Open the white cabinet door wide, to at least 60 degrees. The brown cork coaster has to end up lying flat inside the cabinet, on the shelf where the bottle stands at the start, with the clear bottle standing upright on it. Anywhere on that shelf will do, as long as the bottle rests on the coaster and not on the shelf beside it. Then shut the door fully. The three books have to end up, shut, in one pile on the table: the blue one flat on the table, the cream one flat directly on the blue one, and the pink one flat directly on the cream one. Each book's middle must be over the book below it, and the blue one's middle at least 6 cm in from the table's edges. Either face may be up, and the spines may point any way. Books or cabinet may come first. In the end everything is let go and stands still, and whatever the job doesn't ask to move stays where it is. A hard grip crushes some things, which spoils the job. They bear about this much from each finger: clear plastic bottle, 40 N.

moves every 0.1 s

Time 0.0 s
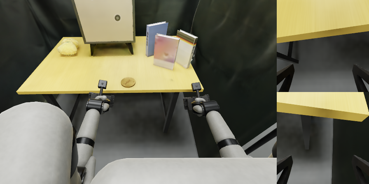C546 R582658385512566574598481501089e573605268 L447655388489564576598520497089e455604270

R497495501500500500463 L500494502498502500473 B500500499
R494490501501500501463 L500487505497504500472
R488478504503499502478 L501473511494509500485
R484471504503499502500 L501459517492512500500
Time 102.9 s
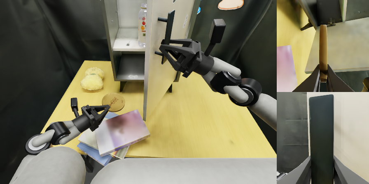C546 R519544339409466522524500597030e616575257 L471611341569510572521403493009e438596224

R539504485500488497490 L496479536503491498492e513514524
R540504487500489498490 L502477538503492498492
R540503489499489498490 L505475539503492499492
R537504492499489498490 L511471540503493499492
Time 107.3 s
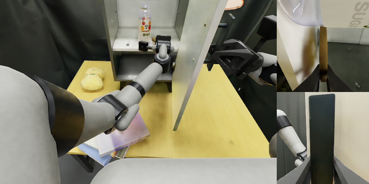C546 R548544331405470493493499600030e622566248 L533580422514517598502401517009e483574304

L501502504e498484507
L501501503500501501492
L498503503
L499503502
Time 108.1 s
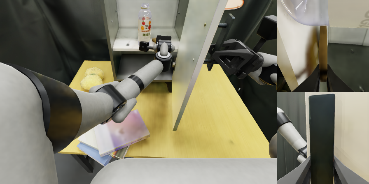C546 R548544331405470493493499600030e622566248 L533582423514518597503402518009e482568307

hold
hold
hold
L501499499500500500514
L501499500500500500512
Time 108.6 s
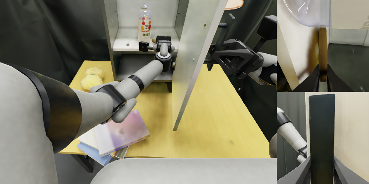C546 R548544331405470493493499600030e622566248 L533582423513519597503402518014e482568307

L500500500500500500510
hold
L500500498e494496501
L500499495e492497501
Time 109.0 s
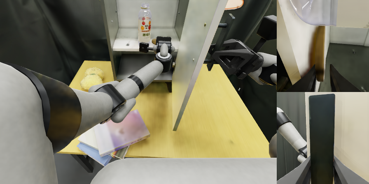C546 R548544331405470493493499600030e622566248 L534583422514519597503402519019e481567306

L497499491
L496497489
L497502485
L496506482
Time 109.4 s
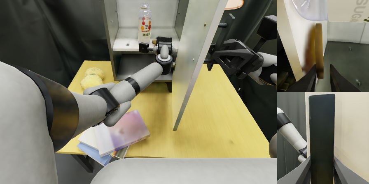C546 R548544331405470493493499600030e622566248 L533581418514517598502402517019e477569305

L494505483
L495504485
L496503489e488498499
L497503492e490495500
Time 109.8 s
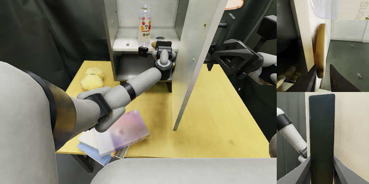C546 R548544331405470493493499600030e622566248 L532584412514519597503402519019e472572304

L497499498
L498495501
L500497500
hold
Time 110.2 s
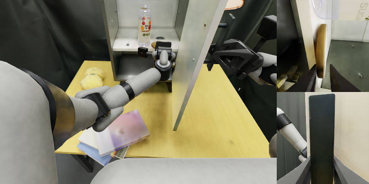C546 R548544331405470493493499600030e622566248 L532583412514519597503402519019e471571304

L499498500
L499498500
hold
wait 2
L500499500500500500540
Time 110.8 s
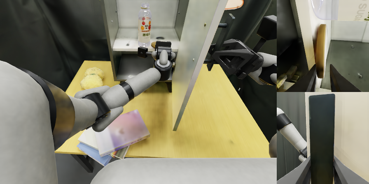C546 R548544331405470493493499600030e622566248 L532583412513519597503402519019e471571304

L500499500500500500540
L500499500500500500540
L500499500500500500537
L500499500500500500525
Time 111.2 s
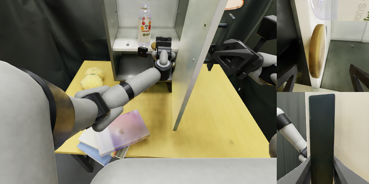C546 R548544331405470493493499600030e622566248 L532583412513519597503402519084e471571304

L500500500500500500510
hold
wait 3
L499499498
L498499497
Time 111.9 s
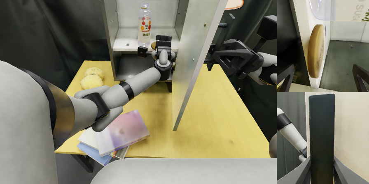C546 R548544331405470493493499600030e622566248 L531582411513518597503402518089e470571303

L496499493
L495499490
L495497490500500500500
L495494492501500500500
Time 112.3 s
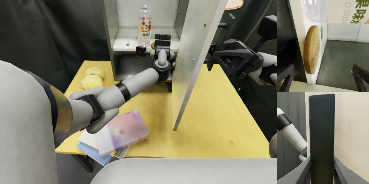C546 R548544331405470493493499600030e622566248 L530579409514516598502401516089e467571303

L497489495503500500500e491494500
L499485497504500500500e493492501
L500485499504501500500
L500487500503501500500
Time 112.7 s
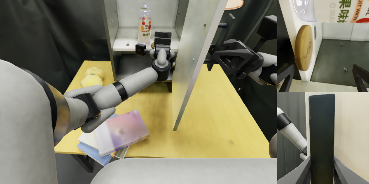C546 R548544331405470493493499600030e622566248 L529575407514512598501401512089e465570303

L499495501
L500497501
L500498501
L500498501
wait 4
L501498500
hold
L501499502
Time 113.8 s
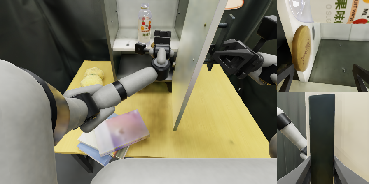C546 R548544331405470493493499600030e622566248 L529574407514512598502401511089e464570303

L501499504
L500500509
L503499512
L505499513
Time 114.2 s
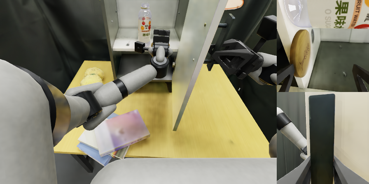C546 R548544331405470493493499600030e622566248 L528574411514511598502401511089e466569304

L506499512
L505499512
L505499513
L504499513
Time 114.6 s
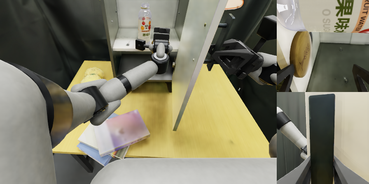C546 R548544331405470493493499600030e622566248 L529574417514511598502401511089e470567306

L505499512
L505498509e513500502
L505498506e511502501
L505502501
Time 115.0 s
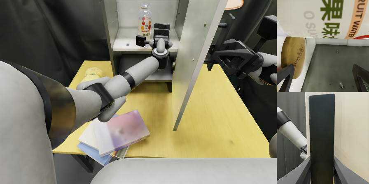C546 R548544331405470493493499600030e622566248 L530572421514509599501400509089e474566307

L504507499
L500504496498503498500
L499501492498507495500
L491500486497515491500
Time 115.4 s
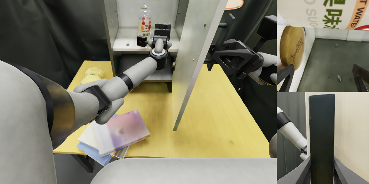C546 R548544331405470493493499600030e622566248 L532570419524509597496401510089e470568305

L483502482496520490500
L478505479498522493500
L480506476499523496500e467519479
L483504477503520502500e476516482
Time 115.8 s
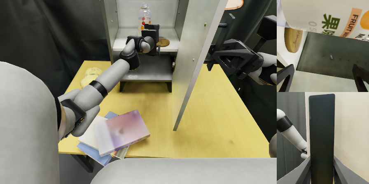C546 R548544331405470493493499600030e622566248 L525568411554505584490401512089e454573299

L486505479506517506500
L492503480511514510500
L488496485515510511500
L488495487519506516500
